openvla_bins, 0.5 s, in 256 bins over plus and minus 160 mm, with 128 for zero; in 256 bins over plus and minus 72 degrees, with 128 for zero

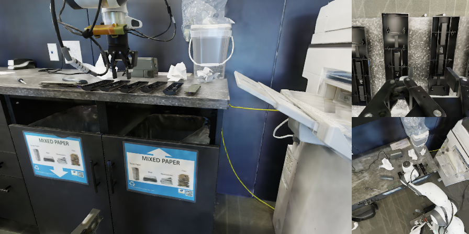R -208 -155 764, 1 94 34, -97 -7 23, 57. Camera 149, 1 -94 -33

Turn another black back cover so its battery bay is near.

147 131 123 128 129 129 165
